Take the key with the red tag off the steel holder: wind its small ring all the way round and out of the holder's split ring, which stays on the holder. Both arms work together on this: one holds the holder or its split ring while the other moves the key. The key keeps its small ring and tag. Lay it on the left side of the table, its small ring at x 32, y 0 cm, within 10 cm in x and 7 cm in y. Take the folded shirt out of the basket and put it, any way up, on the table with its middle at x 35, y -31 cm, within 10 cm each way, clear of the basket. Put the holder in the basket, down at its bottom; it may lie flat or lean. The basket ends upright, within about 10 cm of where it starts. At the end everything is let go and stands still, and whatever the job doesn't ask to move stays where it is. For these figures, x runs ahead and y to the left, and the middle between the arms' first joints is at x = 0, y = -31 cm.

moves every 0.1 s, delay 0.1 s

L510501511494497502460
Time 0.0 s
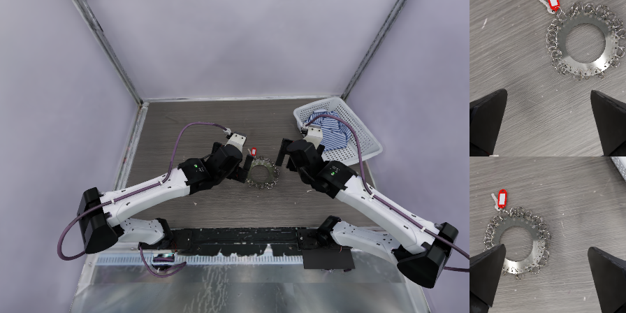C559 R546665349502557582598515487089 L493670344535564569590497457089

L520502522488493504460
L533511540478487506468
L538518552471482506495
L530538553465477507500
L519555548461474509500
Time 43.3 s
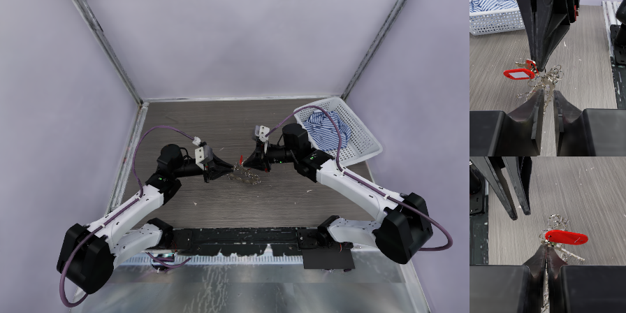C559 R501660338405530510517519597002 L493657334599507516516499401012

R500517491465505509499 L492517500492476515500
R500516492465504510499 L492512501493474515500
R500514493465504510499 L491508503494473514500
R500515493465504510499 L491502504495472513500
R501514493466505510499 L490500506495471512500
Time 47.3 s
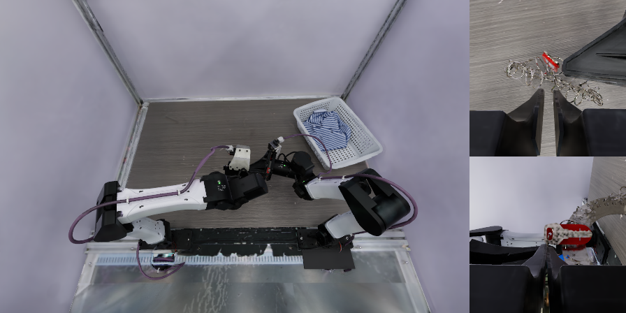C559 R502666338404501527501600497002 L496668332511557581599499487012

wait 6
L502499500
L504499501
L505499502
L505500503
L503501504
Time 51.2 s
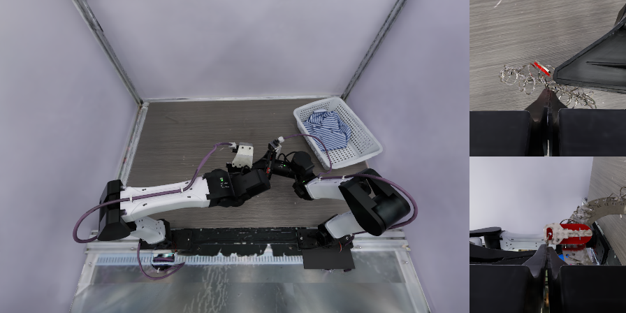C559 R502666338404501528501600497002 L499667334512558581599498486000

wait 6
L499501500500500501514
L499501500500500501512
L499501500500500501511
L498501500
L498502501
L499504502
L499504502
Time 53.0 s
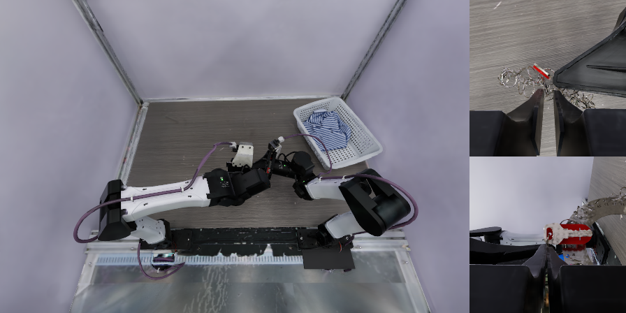C559 R502666338404501528500600498002 L499667334512557581599498486012

L499502499
hold
hold
hold
hold
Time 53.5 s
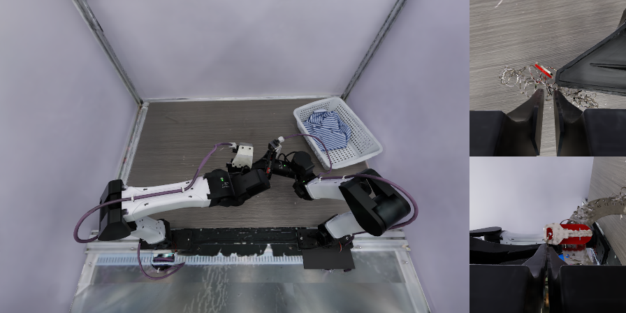C559 R502666338404501528500600498002 L498668334512558581599499486012

hold
hold
L500499499
L500499499500500500495
L499499499500500499495
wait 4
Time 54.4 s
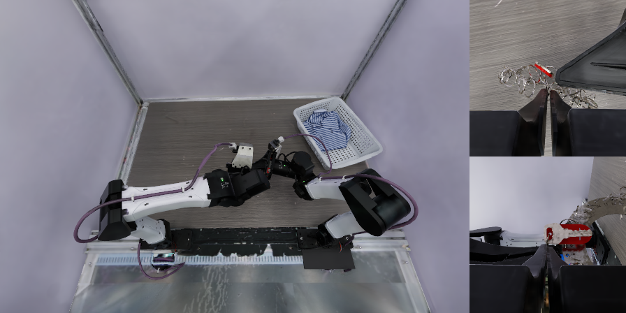C559 R502666338404501528500600498002 L498669334512558581599499486005

hold
hold
L500498500
L500498500
L500498500
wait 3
L500500500501500500495
L500500500501500500495
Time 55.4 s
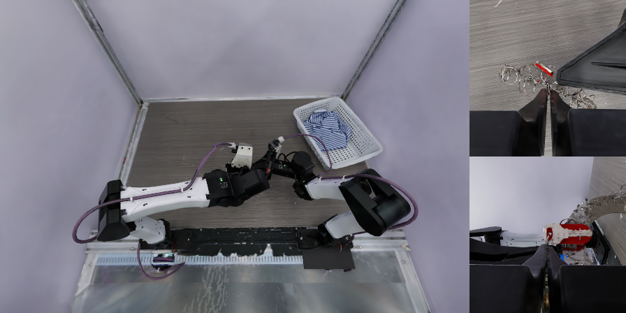C559 R502666338404501528500600498002 L498668334512558581599499486004

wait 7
L500499501
L501498501
L502497501
L504496501
L505496501
L506496502
L506496502
L506496502
L506496502
L506496502
L506496501
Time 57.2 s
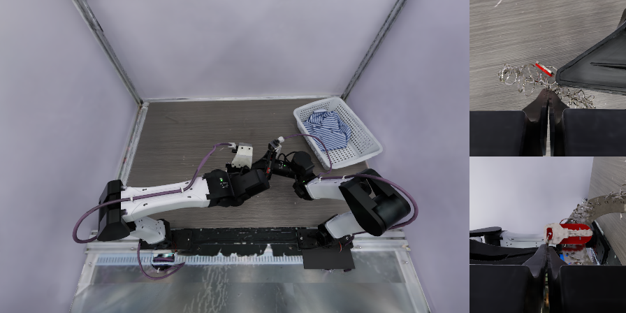C559 R502666338404501528501600497002 L498668334512558581599499486002

L505497500
L503499499
L503499499
L503499499
L503499499
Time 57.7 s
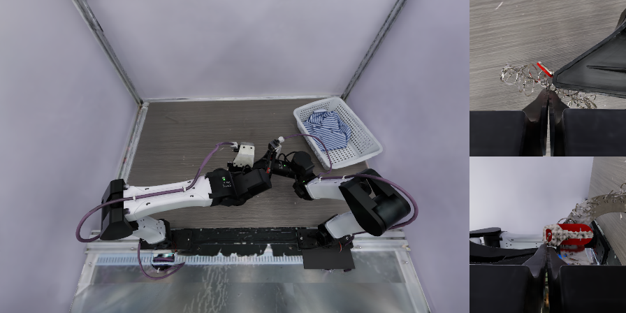C559 R502666338404501528501600497002 L499668335511557581599500486002

L502499500
L502499501
hold
hold
hold
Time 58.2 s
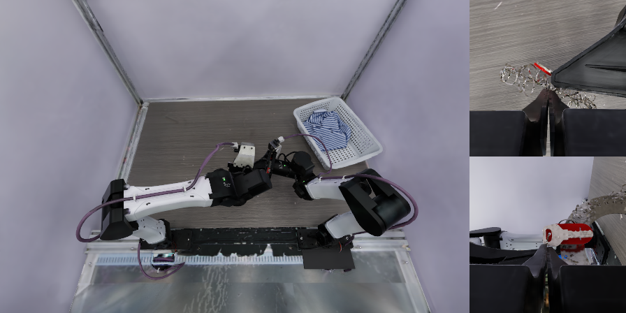C559 R502666338404501528500600498002 L499667334512557581599500486002

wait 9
L501499500
L502499500
L503499500
L503499500
L503499500
L503499500
L502499500
L502499500
hold
hold
hold
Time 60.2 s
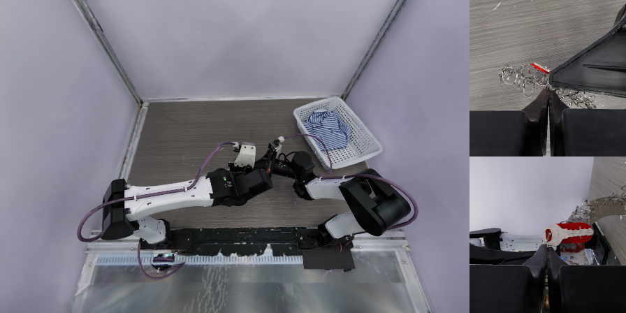C559 R502666338404501528500600498002 L500667335512557581599500486002

hold
hold
L501500499
L501501499
L501502499
L500502499
L500502499
L500502499
L500502499
L500502499
L500502500
L500502500
L500502499
L500502499
L500502500
L500502500
L500502500
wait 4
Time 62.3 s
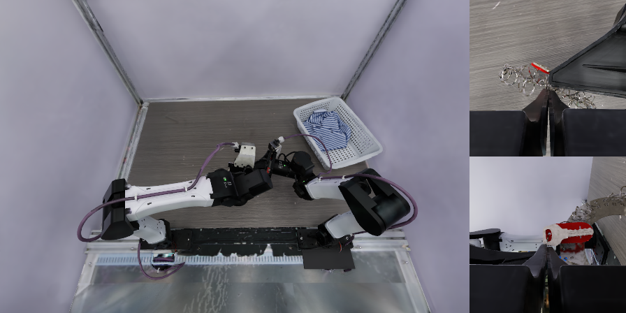C559 R502667338404502528501600497002 L500668335512557581599499486002

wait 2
R500498500 L500500499
R500498499 L499501499
R500498500 L498501499
R500498500 L498501499
R500497499 L498500499
R500497500 L498500499
R500497500 L498500499
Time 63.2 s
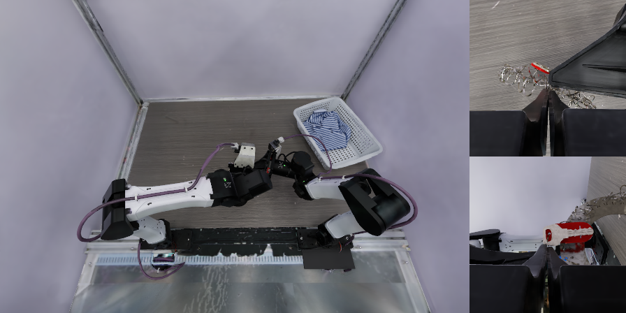C559 R502667338404502528501600496002 L500668335512557581599499486002

R500497500 L498500499
R500497500 L498500499
R500497500 L498500499
R500497500 L498500499
R500497500 L498500499
R500497500 L498500499
R500497500 L498500499
R500497500 L497500498
R500497500 L496500498
R500497500 L495501498
R500498500 L494501498
L494501498
L493502499
L493502499499500503498
L493503499499500503498
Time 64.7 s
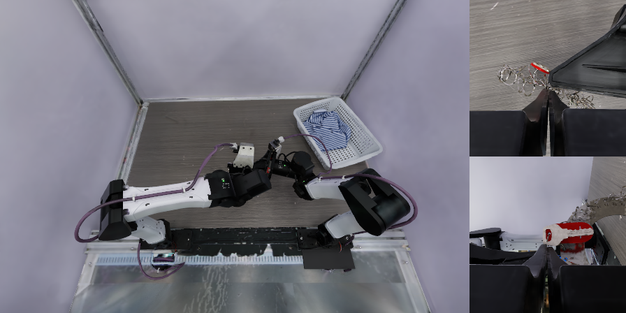C559 R502666338404501528501600497002 L500668334513556582599497486002

L493503499499500503498
L493503498499500503498
L493503498499500503498
L493503499499500504498
L493503499499500504498
L493503499499500503498
L494503499499500503498
L494503499499500503498
L495503499499500503498
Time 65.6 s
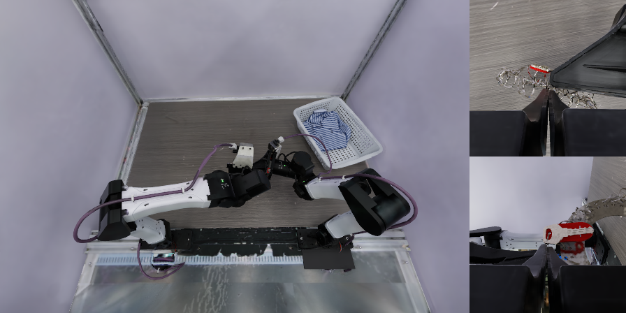C559 R502666338404501527501600497002 L500668334513556582599496486002

L495502499499500503498
L495502499499500503498
L495502499499500503498
L495502499499500503498
L496502499
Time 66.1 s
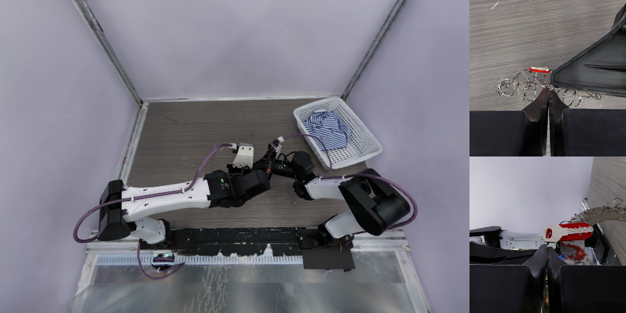C559 R502666338404501527501600497002 L499668334513556582599497486002

L496502500
L497501500
L497501500
R500499502 L498501500
R500499502 L502499501
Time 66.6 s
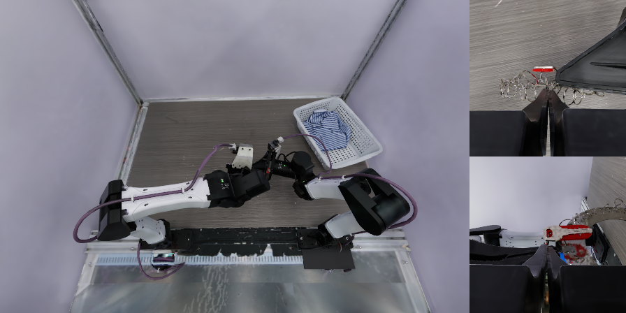C559 R502667337404501526501600497002 L498669334512557581599499486002

R500499502 L502499501
R500499502 L502499500
R500499502 L502499501
R500499502 L502499501
R500499502 L502499501
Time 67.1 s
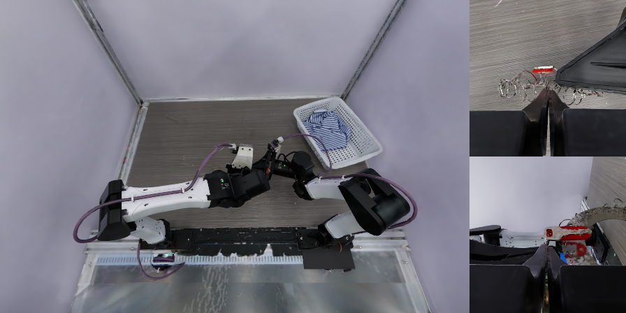C559 R502667337404501526501600497002 L498669334512557581599499486002

R500499502 L502499500
R500499502 L502499500
R500499502 L502499501
L502499501
L502499501
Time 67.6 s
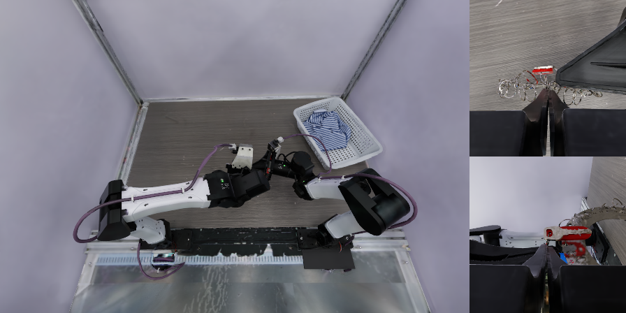C559 R502667337404501526501600497002 L498669334512558581599500486002

L502499500
L502499500
L502499500
L502499501
L502499501
L502499501
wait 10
L501499500
L502498500
L503497500
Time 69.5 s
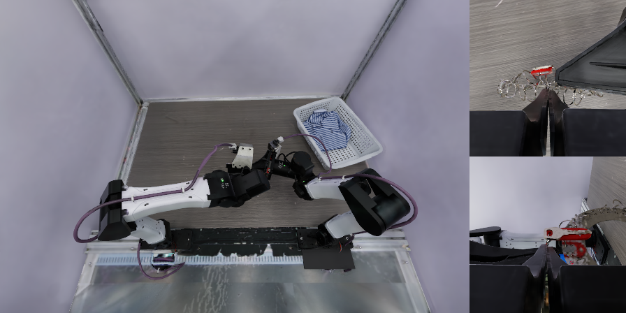C559 R502666338404501527501600497002 L498668334512557581599499486002

L504497500
L503498500
L502498499
L501499499
hold
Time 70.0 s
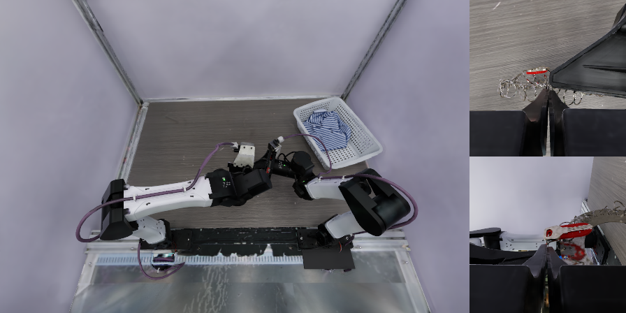C559 R502666338404501528501600497002 L500667335512557581599499486002

L499500498
L499500498
L499500498
L499500498
L499500498
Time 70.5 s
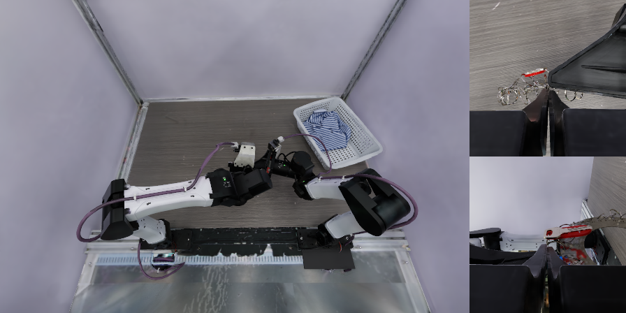C559 R502666338404501528501600497002 L500667335512557581599499486002

L499500498
L499500498
hold
hold
hold
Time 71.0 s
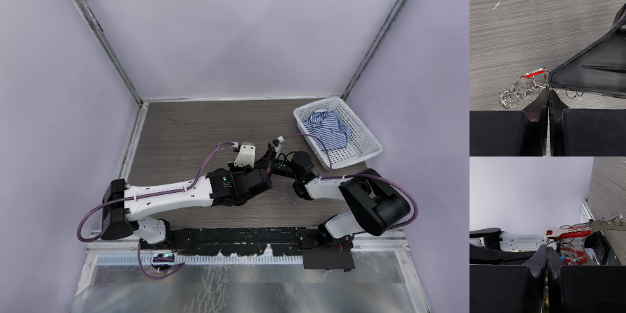C559 R502666338404501528501600497002 L500667335512557581599499487002

hold
hold
hold
hold
hold
hold
L500501500
hold
L501502500
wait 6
L500501500
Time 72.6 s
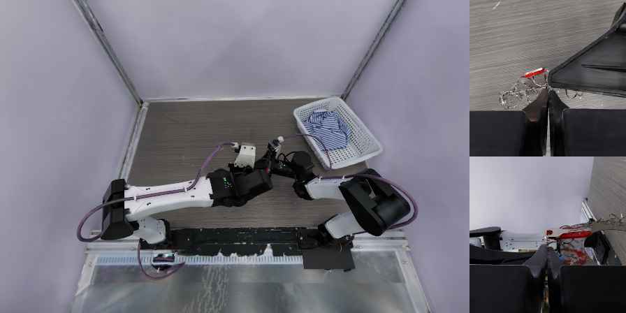C559 R502666338404501527501600497002 L500667334512557581599499486002

L499501500
hold
L498501501
L497501501
L497501501
L496501501
L496501501
L496501501
L496501501
L496501501
L496502501
L496502501
L496501500
L496501500
L497501500
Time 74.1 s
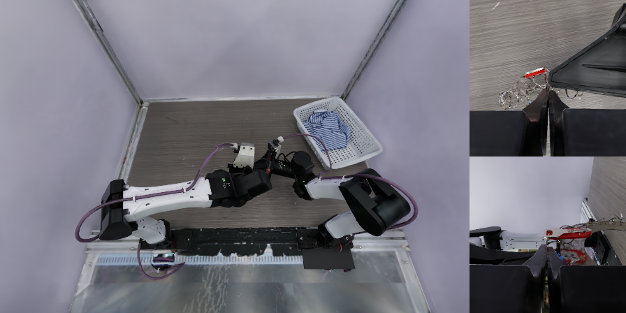C559 R502666338404501527501600497002 L500667334512557582599498486002

L497501500
L498501499
L498501500
hold
hold
hold
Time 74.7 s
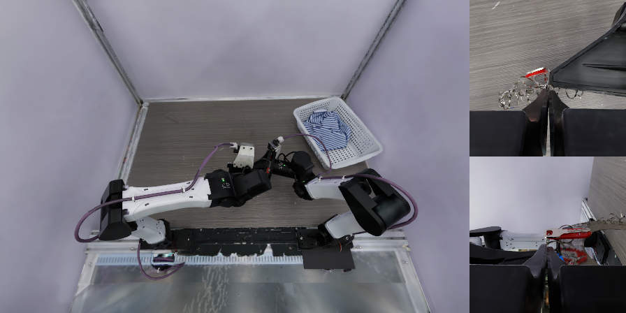C559 R502666338404501527501600497002 L500668334513557581599498486002

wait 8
L500500500
L499500500
hold
L498500500
L497500500
L497500500
L498500500
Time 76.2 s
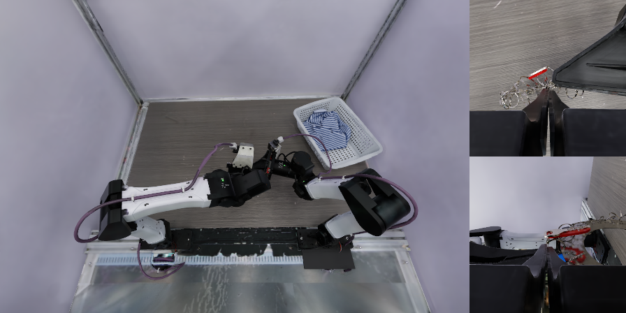C559 R502666338404501527501600497002 L498668334512557581599499486002

hold
hold
hold
hold
hold
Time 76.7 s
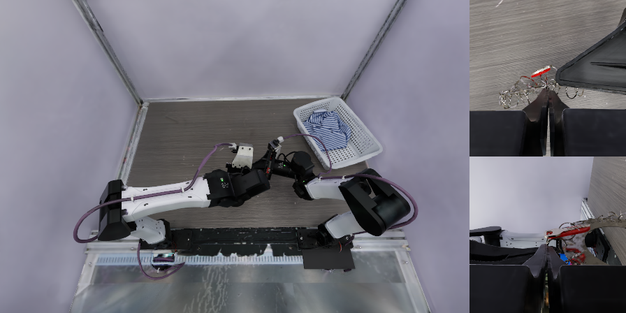C559 R502666338404501527501600498002 L498668334512558581599500486002

hold
hold
L501499501
hold
hold
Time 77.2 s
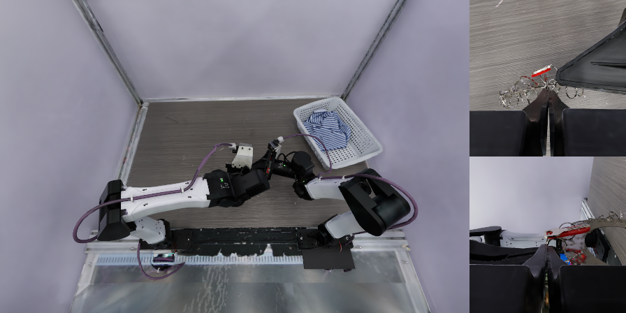C559 R502666338404501527501600498002 L498668334512558581599500486002

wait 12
L502499500
L502498500
L503498500
L505497500
L506497500
L507497501
L506497501
L506497501
L507497501
L506497501
L506497501
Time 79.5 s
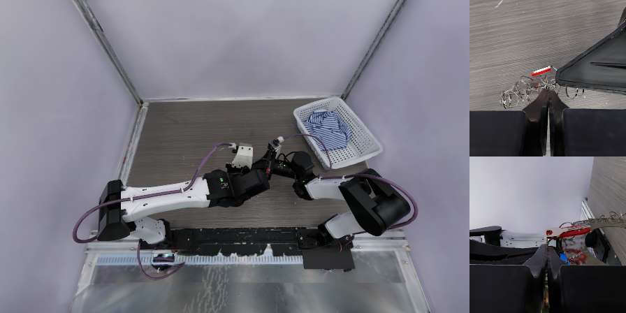C559 R502666338404501527500600498002 L498668334512557581599499486002

L505498501
L503499501
hold
hold
hold
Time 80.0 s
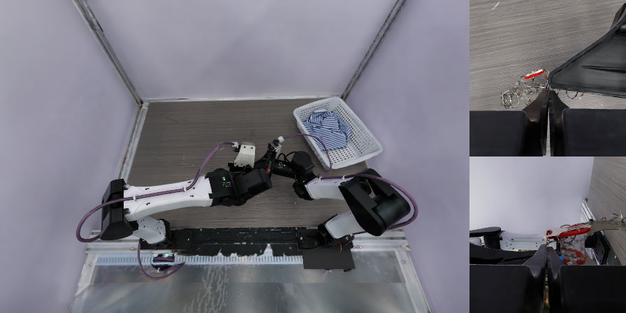C559 R502666338404501527500600498002 L500667335512557581599499486002

hold
hold
hold
hold
hold
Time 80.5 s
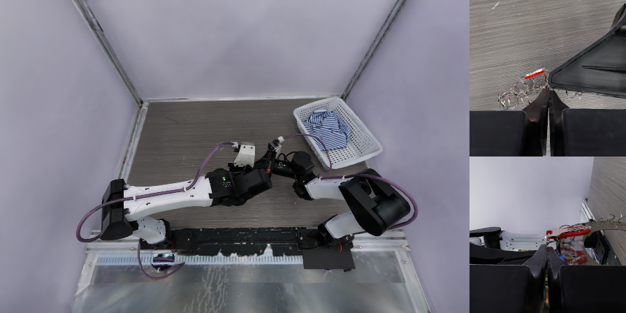C559 R502666338404501527500600498002 L500667335512557581599498486002

hold
hold
hold
hold
hold
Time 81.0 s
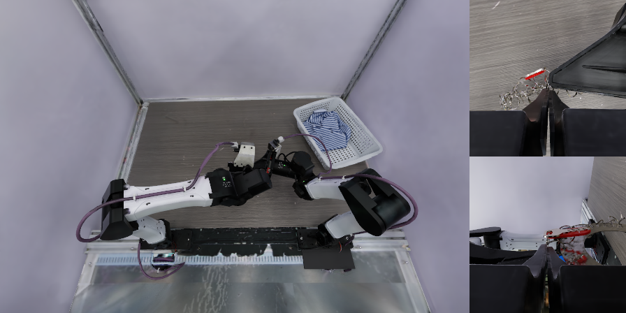C559 R502666338404501527500600498002 L500667334512557581599499486002

hold
hold
hold
hold
hold
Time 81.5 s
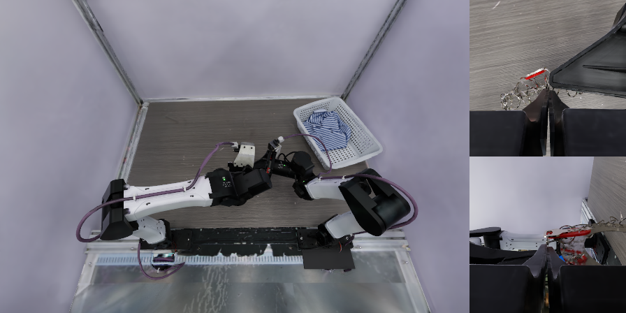C559 R502666338404501527500600498002 L500667334512558581599499486002

hold
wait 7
L499501500500506500498
L498502499500513500498
L497503499500519499498
L497502497499524498498
